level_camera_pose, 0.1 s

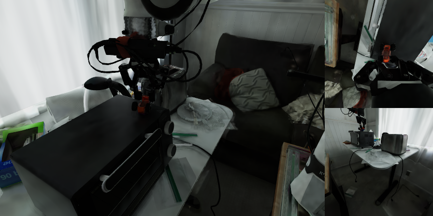R -45 257 508, 1 100 0, -98 1 19, 52. Camera 505, 1 50 86, 100 -2 0
R489564377501600500402501519052

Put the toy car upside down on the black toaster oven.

R486566378500600500401500517012
